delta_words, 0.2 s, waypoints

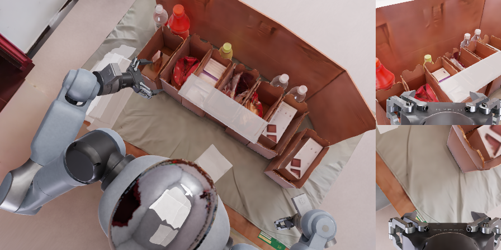R 377 1296 -100, 0 100 0, 93 0 36, 103. L -103 1117 391, 70 64 32, 38 5 -92, 103. Camera 1472, 0 98 19, 100 0 0

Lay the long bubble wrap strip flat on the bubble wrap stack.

R tipaway 0 open 1 L right 11 down 6 away 6 cw 17 tipleft 8
